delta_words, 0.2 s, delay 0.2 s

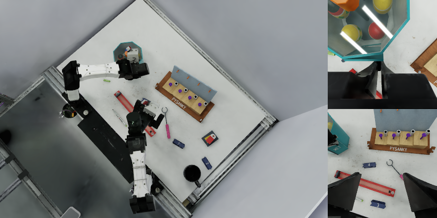R -62 1232 271, 43 48 76, 85 7 -52, 89. L -169 1364 519, 0 83 56, 100 0 0, 8. Camera 1487, 0 98 22, 100 0 0

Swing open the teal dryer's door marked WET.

R right 0 L left 7 near 22 cw 23 close 8
